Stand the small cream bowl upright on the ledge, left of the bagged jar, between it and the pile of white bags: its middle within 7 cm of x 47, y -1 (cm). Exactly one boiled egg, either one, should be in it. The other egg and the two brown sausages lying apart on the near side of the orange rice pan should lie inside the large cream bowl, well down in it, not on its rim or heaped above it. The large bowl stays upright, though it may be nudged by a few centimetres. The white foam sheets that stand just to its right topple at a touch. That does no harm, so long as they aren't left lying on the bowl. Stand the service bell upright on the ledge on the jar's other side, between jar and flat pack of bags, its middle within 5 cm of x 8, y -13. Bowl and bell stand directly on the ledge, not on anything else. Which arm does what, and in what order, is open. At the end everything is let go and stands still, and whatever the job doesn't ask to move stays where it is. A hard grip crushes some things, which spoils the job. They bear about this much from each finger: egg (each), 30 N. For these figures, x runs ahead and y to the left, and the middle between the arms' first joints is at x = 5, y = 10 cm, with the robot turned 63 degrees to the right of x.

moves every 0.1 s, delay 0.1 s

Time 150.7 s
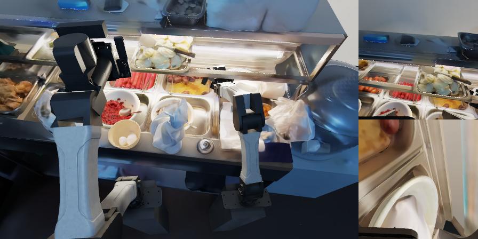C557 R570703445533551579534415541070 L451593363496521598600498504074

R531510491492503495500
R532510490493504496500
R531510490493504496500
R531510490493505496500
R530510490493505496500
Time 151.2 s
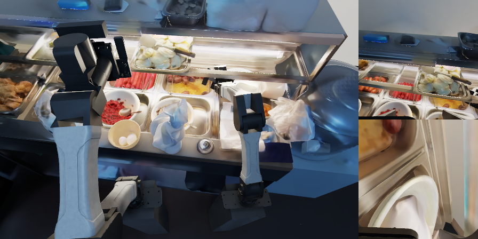C557 R571703445532552579533416542070 L451593363496521598600498504074

R529509490494505496500
R528509490494505496500
R526508491495505496500
R523506491496505496500
R514505494497503497500
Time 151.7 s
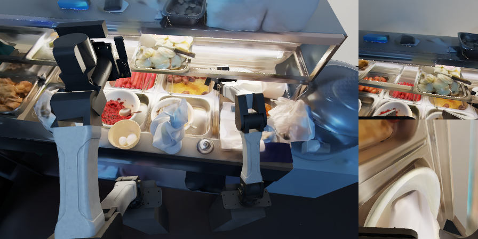C557 R577704444535554576533416544070 L451593363496521598600498504074

R496505497
R483506500499497501500
R481506502499496502500
R484506502500497502500
R486506501500497502500
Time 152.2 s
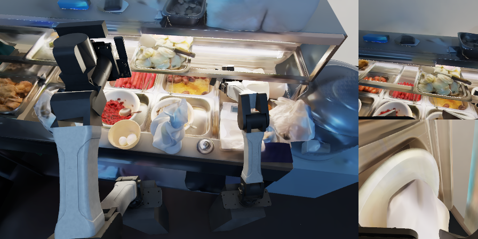C557 R582703443540554574531416544070 L451593363496521598600498504074

R491506501
R496506500
R498505500
R498504501
R498502502
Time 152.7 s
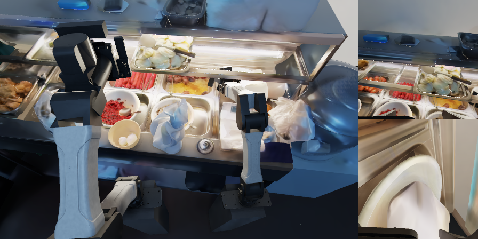C557 R580705442539555574531416546070 L451593363496521598600498504074

R498501503
R499500502
R499500502
hold
hold
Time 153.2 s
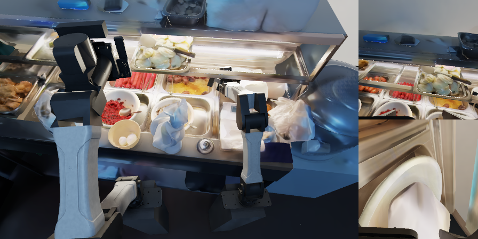C557 R579705443538555574531417546070 L451593363496521598600498504074

hold
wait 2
R498500500500501500500
R496499500502502501500
R490496501505504502500
R484494502508505504500
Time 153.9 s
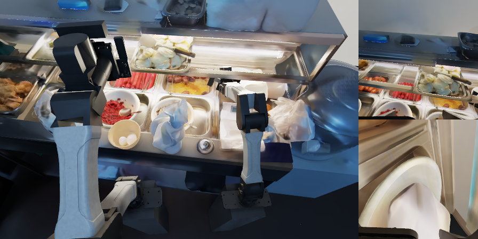C557 R579705443538554575533416544070 L451593363496521598600498504074

R480491501512509505500
R480488500514512507500
R489490499511511505500
R493490498513513506500
R495488498515515507500
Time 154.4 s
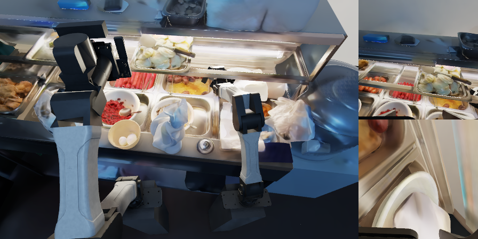C557 R570702444538548579543415531070 L451593363496521598600498504074

R495487498518517510500
R493488498519517512500
R493489498518516512500
R496490498517515511500
R499492498514512509500
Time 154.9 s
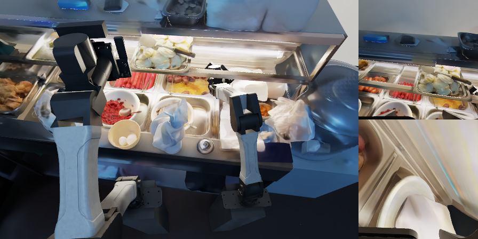C557 R567699444545539580557418507070 L451593363496521598600498504074

R500493498511510507500
R501495498507508504500
R501497497504506501500
R501498497502504500500
R500498498501503499500
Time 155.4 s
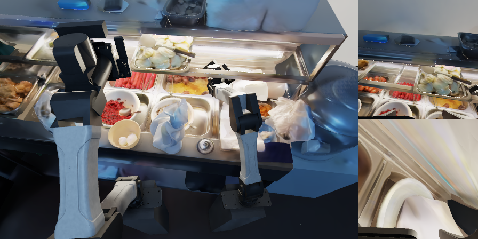C557 R567698444549534580564423494070 L451593363496521598600498504074

R501498498
R500499498
hold
hold
hold
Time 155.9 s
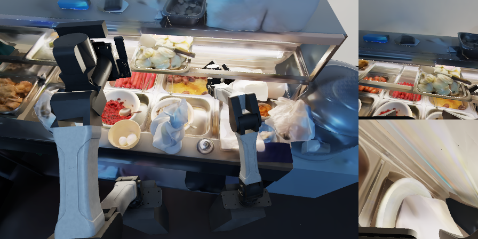C557 R567697443551533579563423491070 L451593363496521598600498504074

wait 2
R502499505500499498500
R504498508501499496500
R509498514499498490493
R514497520497498484493
R517491525499497479487
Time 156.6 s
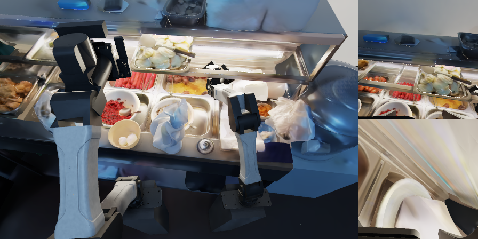C557 R567698445552531580560421492063 L451593363496521598600498504074

R520484527501497476491
R518478520503497474487
R515473514505496472496
R509471507507495471487
R503473502507494471490
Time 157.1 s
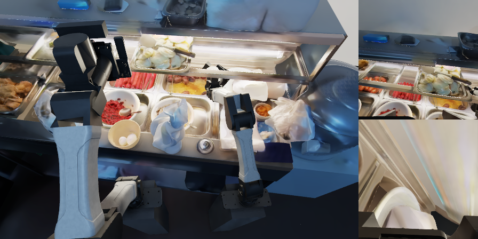C557 R569696453553515584538408493038 L451593363496521598600498504074

R499477495506493472496
R494480491505491473494
R489479483506489480500
R485476477508487487505
R482471469509487494500
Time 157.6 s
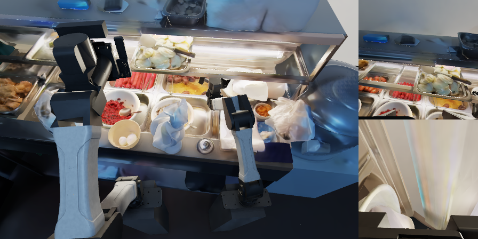C557 R570694448548497588513401489029 L451593363496521598600498504074

R479456464513487498500
R480446462515489501500
R484448461514491503500
R489458469511494503500
R495471467507496503508
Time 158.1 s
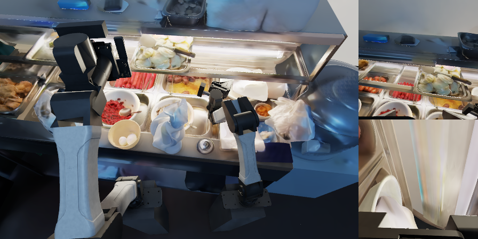C557 R565692432538493592512401488028 L451593363496521598600498504074

R499480464504497503508
R501484459501498504506
R507482459500500504510
R511480460500502504510
R516483459498504504506
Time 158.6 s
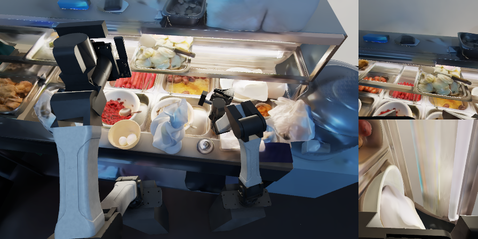C557 R566691417536497593514401492044 L451593363496521598600498504074

R513488470498503503500
R520495474495504503512
R528502475491504503514
R536506471488505503508
R532503477490504502500
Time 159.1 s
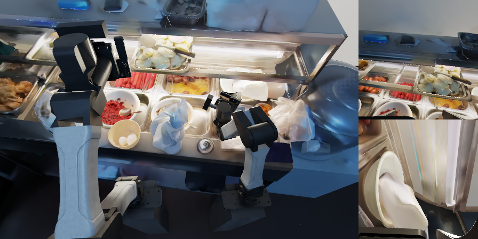C557 R572689406540503591518402495060 L451593363496521598600498504074

R529504484491503502511
R524507490490501502511
R524509491490500502507
R523507491491500503500
R517505492492499503500
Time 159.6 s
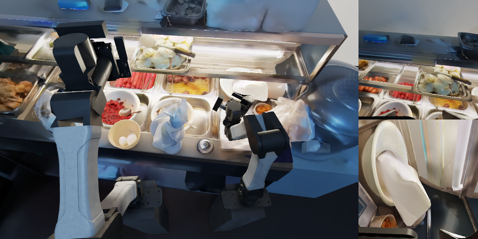C557 R585690401548512587520402503071 L451593363496521598600498504074

R510503494494498502500
R508503495494497502500
R507504495495497501500
R509504494495498501500
R509503494495498501500
